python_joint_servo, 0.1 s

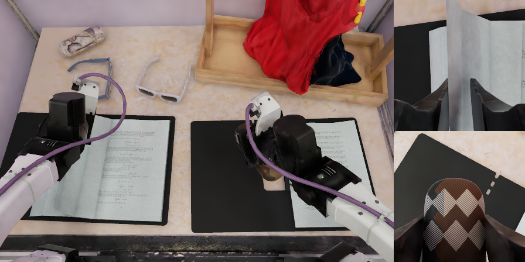R joints 31 67 39 -8 1 0, 296 -131 146, 71 41 -57, 50 -86 0, 61. L joints -10 77 45 -12 -23 14, 347 321 123, 71 27 -65, -5 -90 -43, 21. Camera 3 -17 841, 41 3 -91, 1 -100 -3
right.servo_j([0.542, 1.163, 0.685, -0.131, 0.016, -0.003])
right.gripper.move(0.061)
left.servo_j([-0.171, 1.345, 0.782, -0.213, -0.398, 0.240])
left.gripper.move(0.021)

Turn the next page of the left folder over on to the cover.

right.servo_j([0.632, 1.308, 0.762, -0.069, 0.049, 0.019])
right.gripper.move(0.020)
left.servo_j([-0.039, 1.325, 0.762, -0.198, -0.246, 0.260])
left.gripper.move(0.060)
